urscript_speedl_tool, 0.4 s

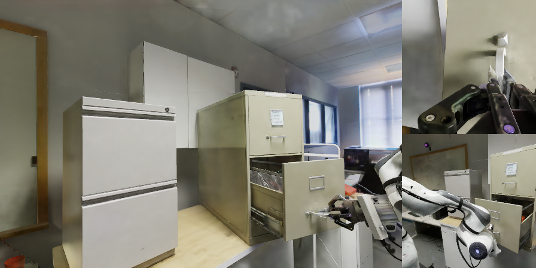R 492 316 802, -69 32 65, -14 -94 32, 12. Camera 536, 0 -2 100, 100 2 0

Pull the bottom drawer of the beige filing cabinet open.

speedl(in_tool([0.046, -0.039, -0.099, 0.00, 0.00, 0.00]), a=5)
rq_move(254)
